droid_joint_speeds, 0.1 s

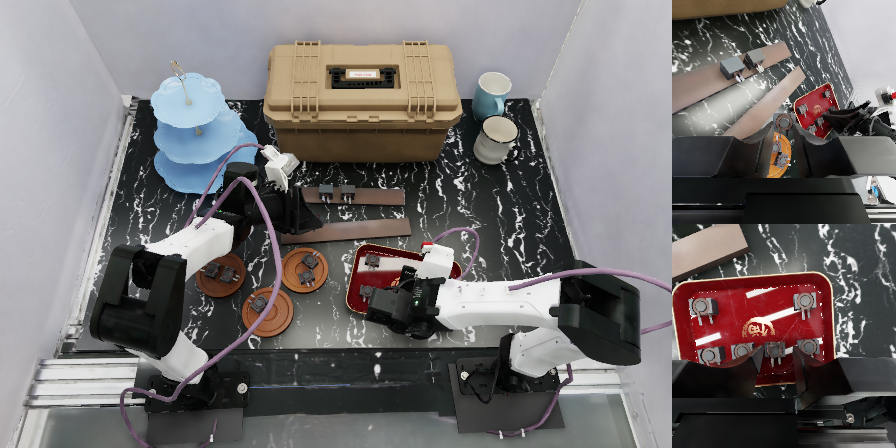R joints 71 83 39 -48 45 89, 161 -144 34, 67 -26 -70, -34 -94 3, 47. L joints -17 91 47 7 42 -13, 323 75 107, 37 -82 -45, -58 -58 57, 31. Camera -164 50 946, 49 -3 -87, -5 -100 0

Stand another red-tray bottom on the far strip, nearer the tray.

[0.01, 0.06, 0.00, 0.01, 0.00, 0.05, 0.48, 0.01, 0.00, 0.00, 0.01, 0.04, -0.01, 0.79]
